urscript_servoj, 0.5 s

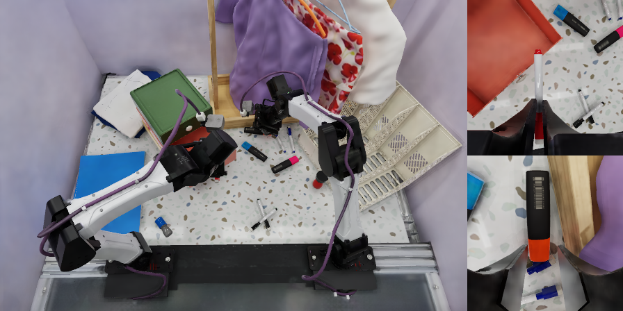R joints 20 129 101 -39 -20 -62, 467 -102 34, 21 44 -87, 98 -12 18, 38. L joints -55 76 69 -47 -26 -43, 232 66 209, 66 -18 -73, -11 -98 14, 8. Camera -157 31 973, 48 -1 -88, -1 -100 1
servoj([0.3479, 2.2587, 1.7603, -0.6887, -0.3427, -1.0738]) # right
rq_move(143) # right
servoj([-0.9628, 1.3295, 1.2124, -0.8245, -0.4576, -0.7462]) # left
rq_move(231) # left

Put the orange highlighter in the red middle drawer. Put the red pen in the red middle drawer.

servoj([0.3550, 2.2721, 1.7305, -0.6413, -0.3405, -1.0645]) # right
rq_move(140) # right
servoj([-0.7438, 1.3047, 1.1242, -0.6028, -0.4027, -0.7514]) # left
rq_move(255) # left
